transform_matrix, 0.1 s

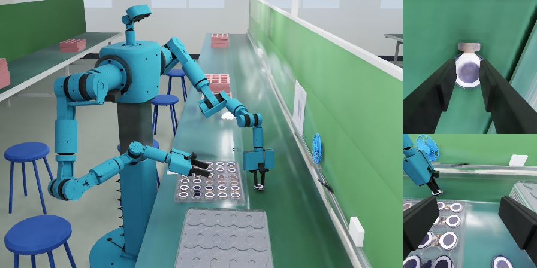R 418 -189 166, 87 35 -34, 37 -93 0, 68. L 594 67 15, 11 -17 -98, -84 -54 0, 26. Camera 938 -1680 900, -32 88 -34, 94 34 0
right matrix: 0.315 0.372 0.873 0.418 0.125 -0.928 0.351 -0.189 0.941 -0.001 -0.338 0.166; gripper: 0.068
left matrix: 0.527 -0.843 0.110 0.594 -0.826 -0.539 -0.168 0.067 0.201 -0.002 -0.980 0.015; gripper: 0.026

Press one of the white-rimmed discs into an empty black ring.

right matrix: 0.315 0.372 0.873 0.417 0.127 -0.928 0.350 -0.191 0.941 0.001 -0.340 0.162
left gripper: 0.022
